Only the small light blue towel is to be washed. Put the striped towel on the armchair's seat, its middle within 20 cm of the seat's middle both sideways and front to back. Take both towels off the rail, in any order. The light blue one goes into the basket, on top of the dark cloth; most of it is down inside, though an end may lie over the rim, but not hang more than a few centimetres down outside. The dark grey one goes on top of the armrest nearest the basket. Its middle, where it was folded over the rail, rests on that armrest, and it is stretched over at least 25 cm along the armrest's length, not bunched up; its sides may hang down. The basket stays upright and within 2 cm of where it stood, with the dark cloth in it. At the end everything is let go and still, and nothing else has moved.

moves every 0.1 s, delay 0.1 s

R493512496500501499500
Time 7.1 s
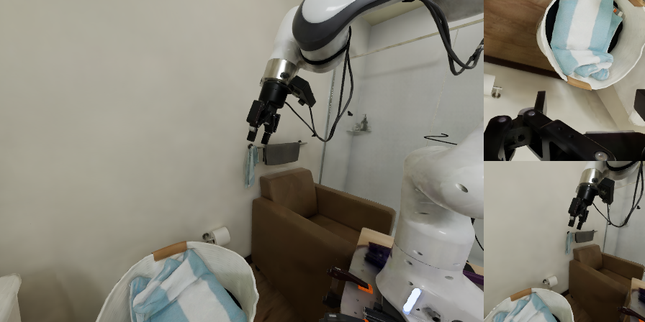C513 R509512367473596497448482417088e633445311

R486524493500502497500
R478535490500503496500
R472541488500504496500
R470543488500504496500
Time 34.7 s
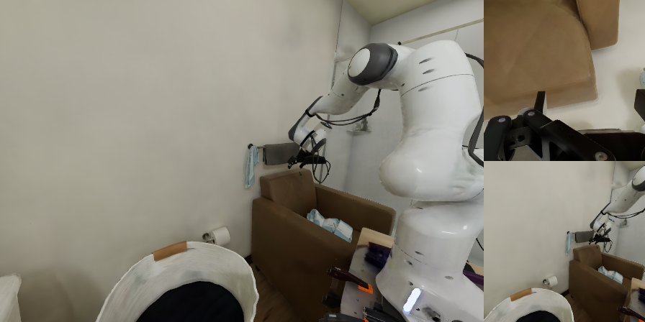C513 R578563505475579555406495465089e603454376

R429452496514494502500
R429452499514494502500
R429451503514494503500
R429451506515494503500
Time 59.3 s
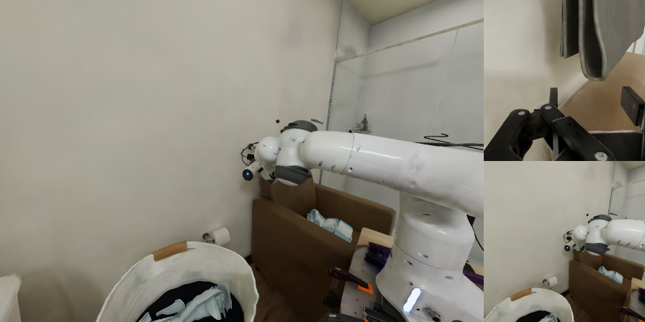C513 R540571540538507592592500462066e543518378

R501500498
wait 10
R504499506
R507499514
R511500527
R513500538
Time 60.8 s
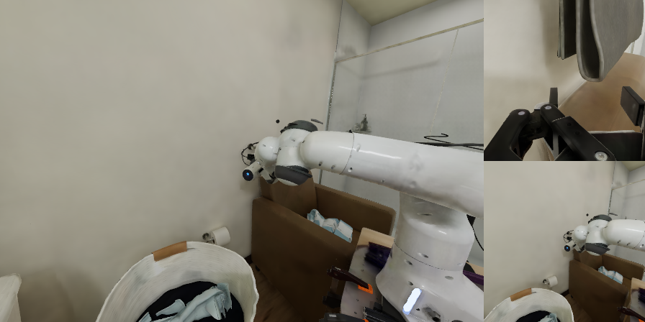C513 R542571540539507592592500461066e545519380

R515501542
R517503541
R517505536
R515507531
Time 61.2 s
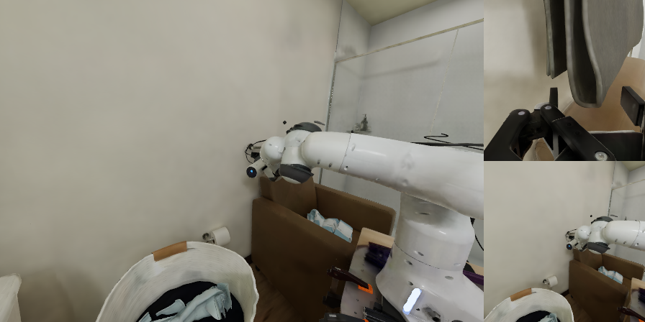C513 R550569550540506591591501460066e551520387

R513508525499497499500
R511508520498497499500e523507520
R509506509498497499500e512500510
R508504501498497499500
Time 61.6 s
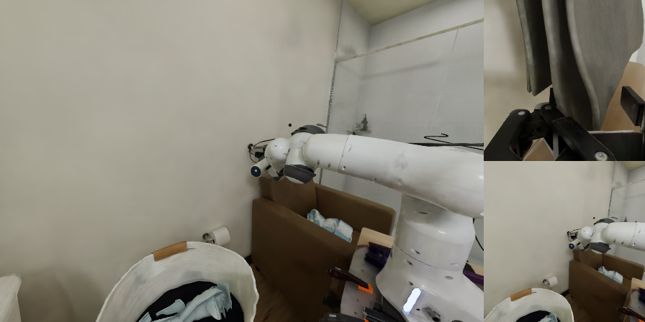C513 R556570555540505591591500460066e555521392

R506495497498497501500
R505489494498498501500
R503477495498498501500
R501469497
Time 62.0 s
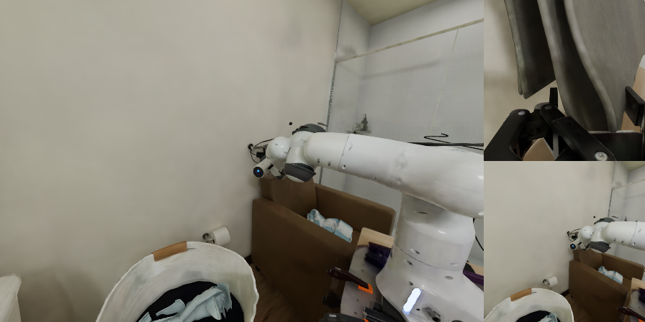C513 R558567555539505592592500461066e555519392

R499465499497499501500
R498464501497499501500
R497466503496499500500
R496468504496498499500
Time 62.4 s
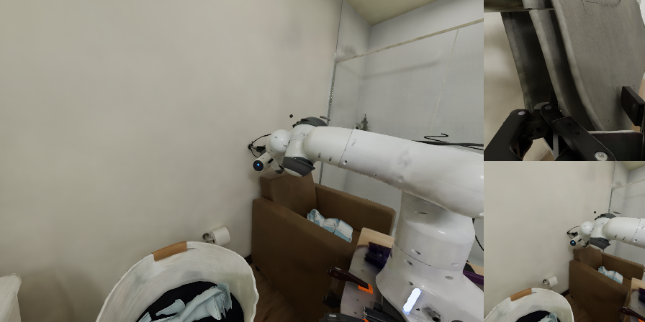C513 R557556555539504592592502460066e554513390

R495470505495498499500
R495471506495499499500
R497481505495499499500
R499492505495499500500
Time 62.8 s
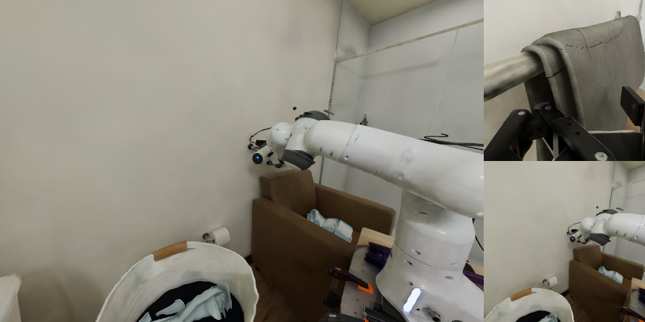C513 R555545556539503592592501461066e555509390

R500501504495499500460
R500506503495499500460
R500506503496499500460
R500505503496499500460
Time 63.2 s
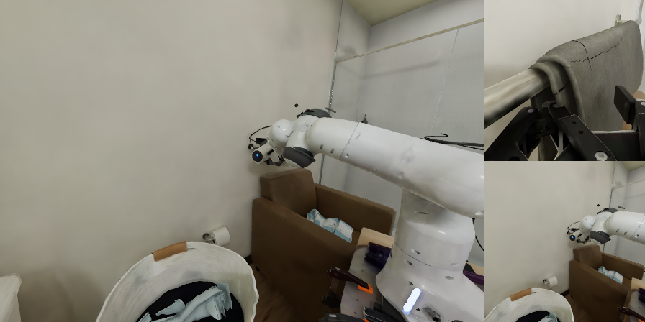C513 R555545556539504592592501461045e555507390

R501503504496499500460
R501501503497499500463
R500500503499499500471
R497500502500499500475
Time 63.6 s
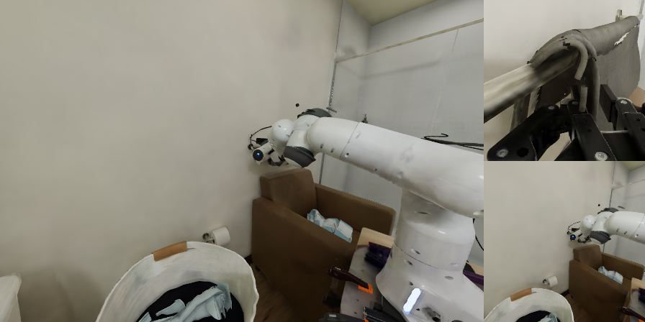C513 R556546557539507592592500461025e556507391

R496500501500500500475
R496500500500500500476
R497500500
R497500500
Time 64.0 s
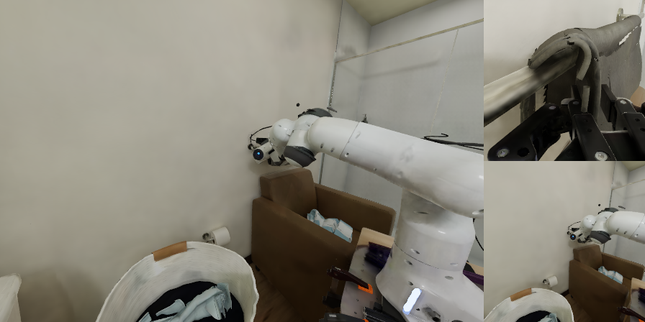C513 R556546557538508592592500462024e556507391

hold
hold
hold
hold
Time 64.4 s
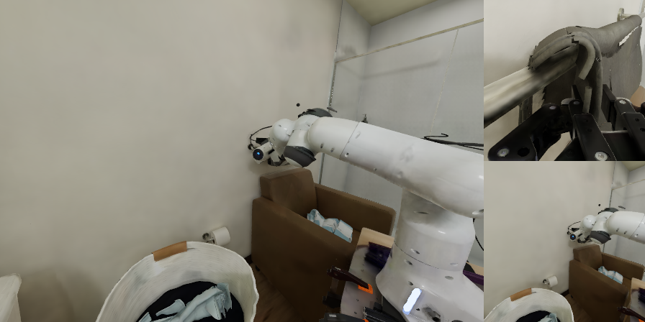C513 R555546557538508592592500462024e557507391

hold
hold
R504497491500502500490
R509495482500504500490
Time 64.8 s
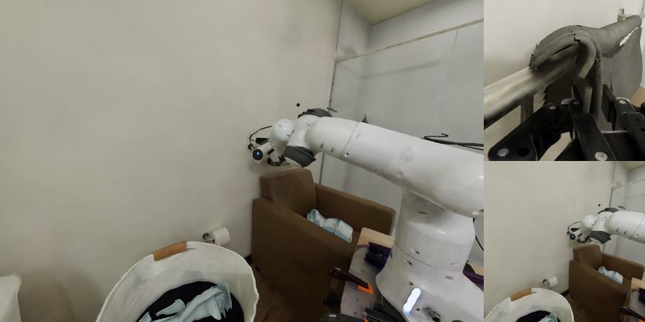C513 R555546557538507592592500462024e556506390

R515487469500507500490
R521479456500510500490
R523458450498513501490
R524441447496515502490
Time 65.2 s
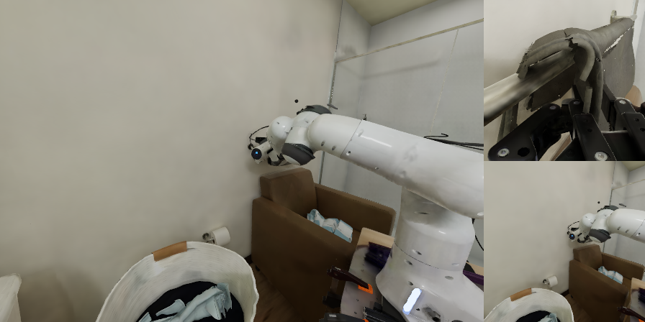C513 R556541551543507590590500457023e553501386

R526428447493516504490
R527424447491517506490
R531432443486517511490
R533441440481517515490
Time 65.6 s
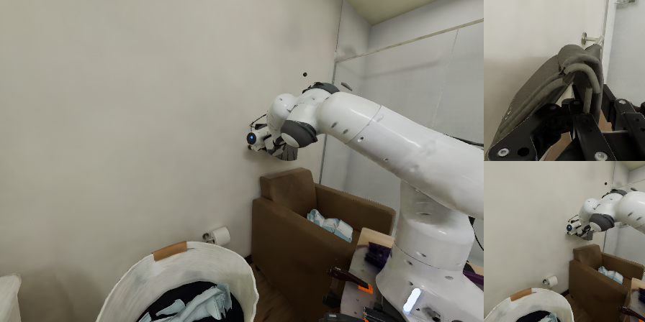C513 R559516540556511582583500444023e554484376

R536453435477517520490
R538460432474516524490
R539469429473515526490
R539476428473515527490
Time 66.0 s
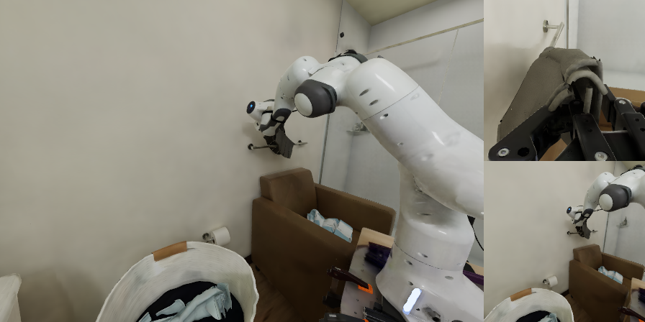C513 R567498524564539566571502430023e564465368

R539489429474515527490
R540499432476515527490
R542513435481517528490
R543524436485520528490
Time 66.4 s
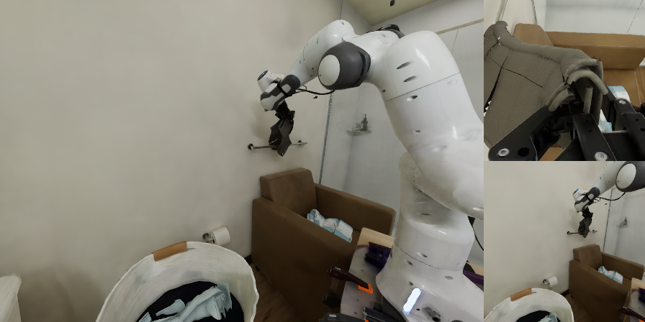C513 R577492505557570543559502419023e577453362

R546540435487522529490
R547552433488523530490
R548561432489525530490
R548565429489526531490
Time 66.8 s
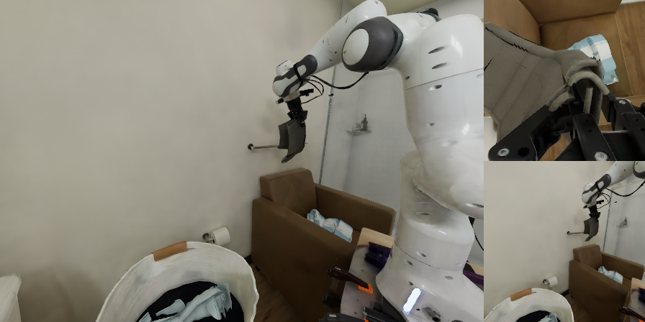C513 R590500489541588524542505410023e591446356

R544564431489525529490
R539560435490524528490
R530553444492521524490
R524547453494519521490
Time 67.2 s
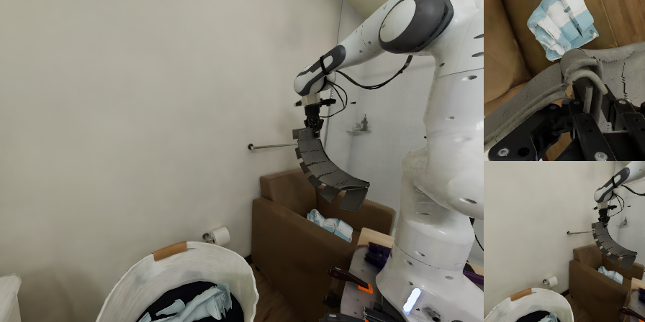C513 R603514471519598507522503403023e607442349

R519544459495517518490
R518542463495517517490
R512535473497514512490e524500484
R507527483498511508490e514500490
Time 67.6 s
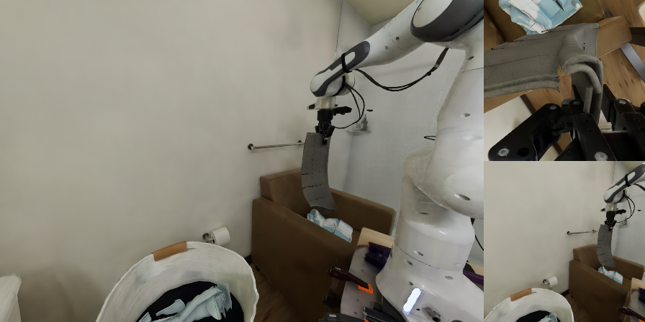C513 R609522462504600501512500401023e617441343

R502521490499509504490
R500518494499507502490
R500517495499507501490
R502517495499507500490
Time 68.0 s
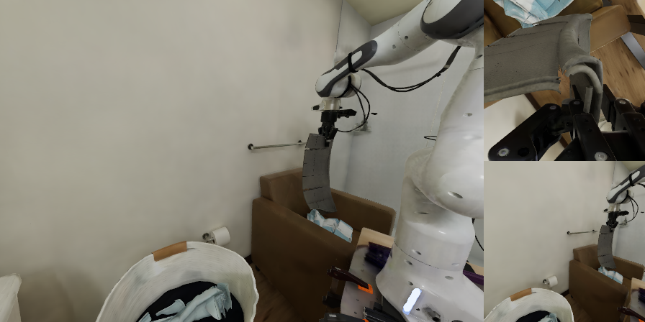C513 R609523460500600501509501400023e619441341

R503514496499506500490
R503509498500504500490
R503504500
R503501500
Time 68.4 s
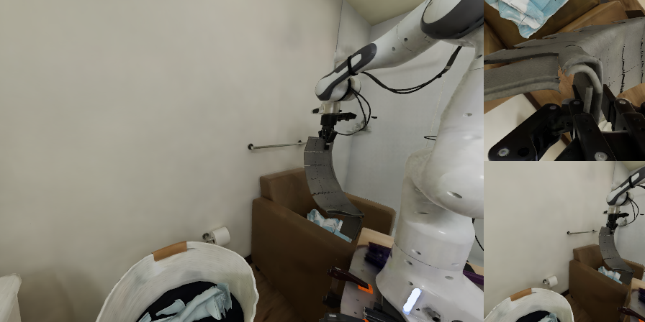C513 R609527459500600500504500400023e620441341

R502499500
hold
hold
hold
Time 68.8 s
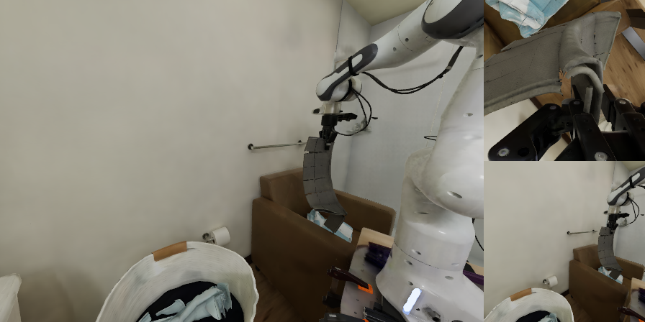C513 R609527459500600500504500400023e620441341

hold
hold
hold
hold
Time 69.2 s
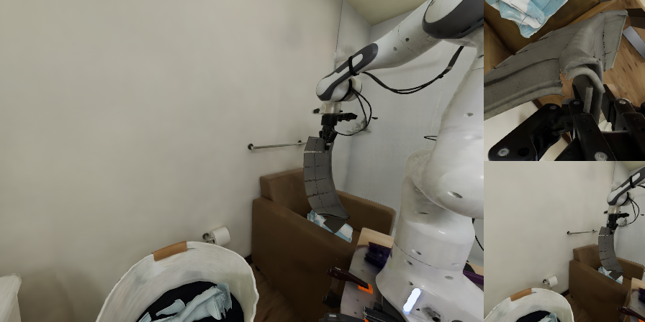C513 R609527459500600500504500400023e620441341

hold
hold
hold
hold
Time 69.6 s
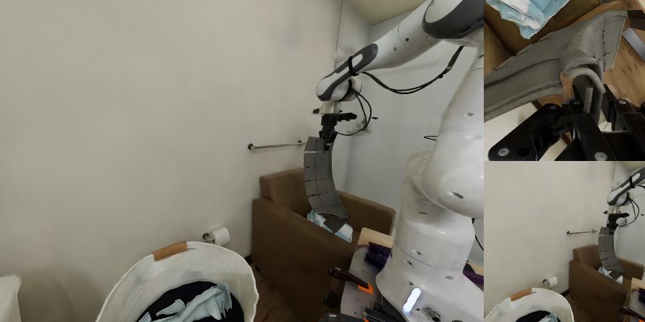C513 R609527459500600500504500400023e620441341

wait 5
R506501503
R511502507
R519504513
R525505519
R523514521
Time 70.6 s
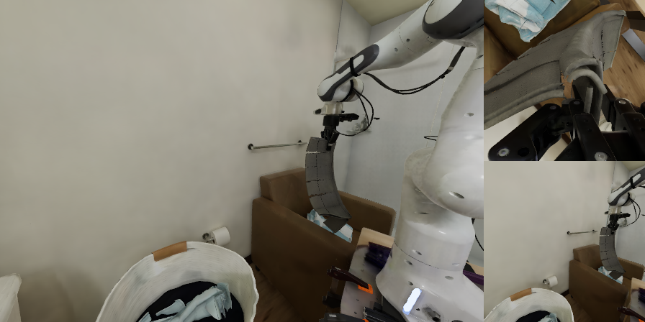C513 R614528460500600500503500400023e620441342

R517522520
R507533515
R500542510
R497535506
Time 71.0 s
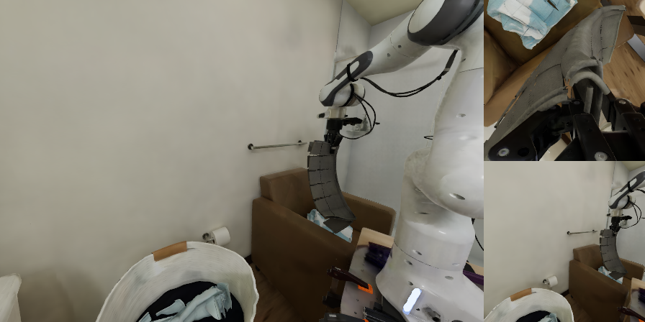C513 R618535462500600500502500400023e616441345

R491537500
R485537496500498501490
R483534495
R481537494499498501490
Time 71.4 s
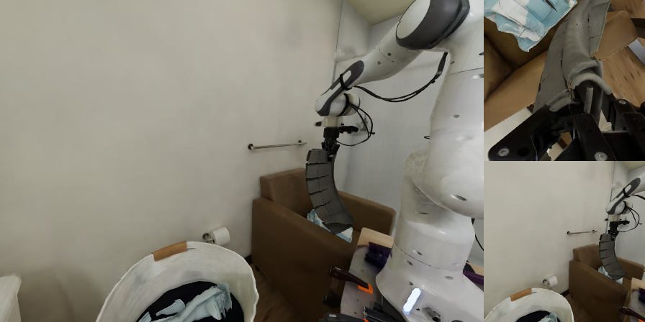C513 R615545460502600499504499400023e612441347

R479540494498499500490
R479542494
R479545498497498498490
R480548502496497498490
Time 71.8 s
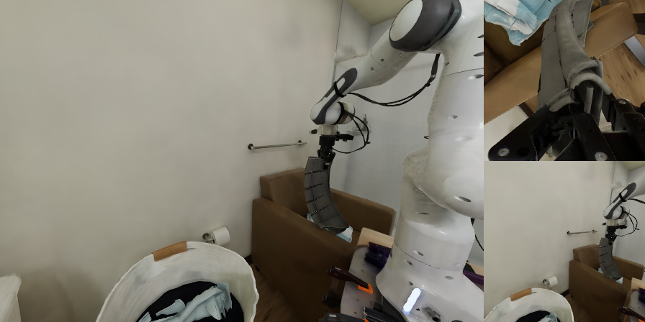C513 R608556457502600497505497400023e608442350

R481550506496495497490
R488540508497496497490
R488539516495494496490
R485537523494493497490
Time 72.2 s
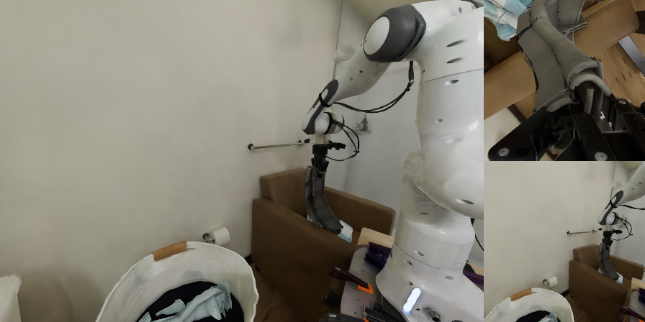C513 R602567456505600492508492401023e596445356

R481538531493492497490
R485533526493493497490
R484535527491493497490
R482536529490493498490
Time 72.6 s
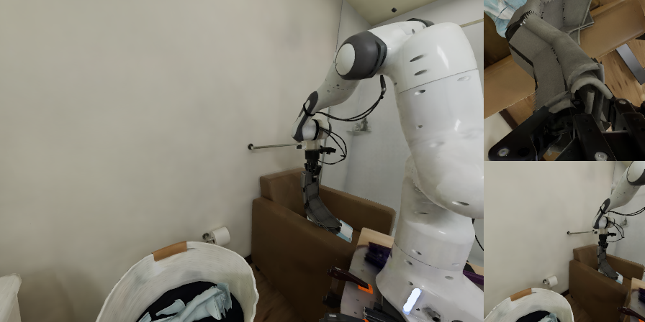C513 R597574462511599489514487402023e584452365

R478538532489492498490
R482535528490493499490
R480539528490493500490
R478542528490492501490e485548546
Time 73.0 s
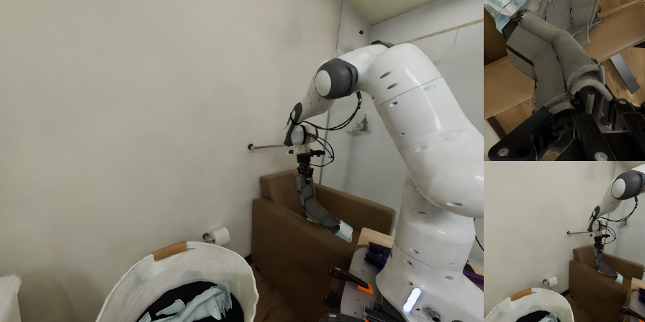C513 R592581470517597483520480404023e576461375

R476545530490491502490e488552547
R480540525491493503490
R480542525491491504490
R478545525492490506490
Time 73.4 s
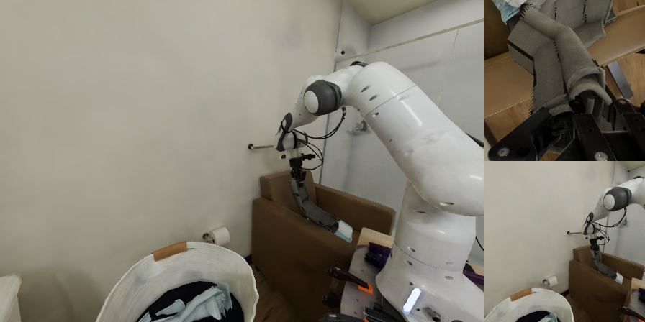C513 R586588477521596480527475407023e572471383

R475549526492488507490
R479544521492490507490
R478547520492490508490
R476549520492489508490
